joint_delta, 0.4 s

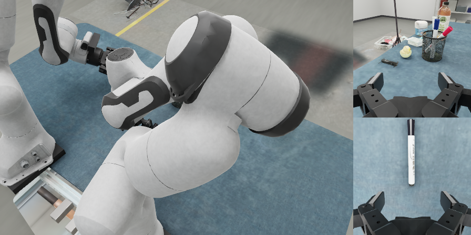R joints -74 37 103 -166 -62 138 33, 227 -31 101, 0 0 -100, 14 -99 0, 85. L joints -15 24 38 -147 -101 99 118, 462 233 106, 52 -78 -34, -83 -56 0, 85. Camera -171 -520 889, 52 40 -75, 61 -79 0

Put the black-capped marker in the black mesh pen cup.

R574395414507377620605448
